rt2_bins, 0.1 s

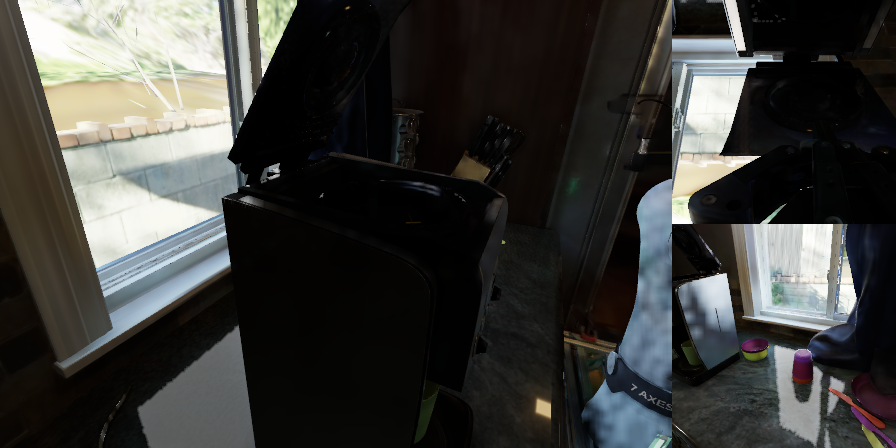R 323 232 513, 73 -4 -68, 6 100 0, 0. Camera 240 538 446, 41 -83 -39, -90 -44 0

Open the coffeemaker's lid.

0 128 128 128 128 128 128 254
